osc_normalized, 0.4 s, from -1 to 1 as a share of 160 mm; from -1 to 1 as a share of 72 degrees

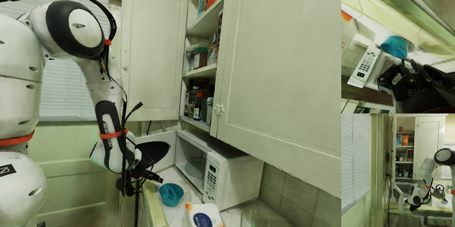R 490 70 82, 78 -29 -55, 12 94 -33, 30. Camera 53 -404 503, 71 69 -13, 70 -71 7

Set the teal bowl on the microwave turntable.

[0.003, 0.003, -0.005, 0.000, 0.000, 0.000, 0.33]
